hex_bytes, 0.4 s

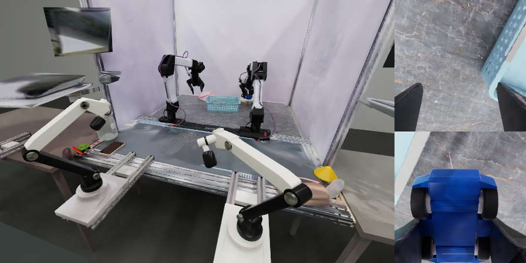R 433 436 1494, -17 96 24, 91 6 41, 58. L -2 389 1485, 0 86 51, 93 -20 33, 71. Camera 550, 0 46 89, 100 0 0

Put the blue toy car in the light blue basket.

89D6977E7787823933C9682C52D74189672065B255
